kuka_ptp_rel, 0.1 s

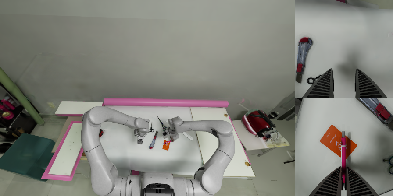R joints 36 -43 -126 -120 21 -50 56, 441 -186 40, 4 -12 -99, 93 37 -1, 8. L joints -60 26 139 -128 4 0 -55, 435 118 122, 27 14 -95, 3 99 15, 53. Camera -101 58 1227, 66 0 -75, 3 -100 2

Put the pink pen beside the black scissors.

R: PTP_REL {A1 0.43, A2 -0.11, A3 0.04, A4 -0.12, A5 0.04, A6 0.04, A7 0.17}
R: GRIP(0.0)
L: GRIP(54.5)
